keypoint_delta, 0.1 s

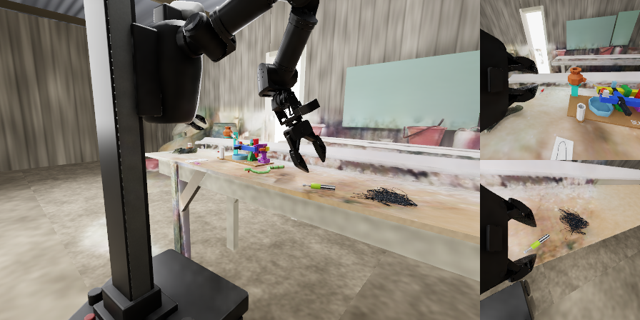R 264 174 824, 47 88 -10, -81 38 -44, 74. L -221 64 1506, 60 45 66, -31 89 -33, 28. Camera 258, 0 18 98, 100 0 0

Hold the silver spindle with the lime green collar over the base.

R508505498495507511507490467 L500500500498504498501496501
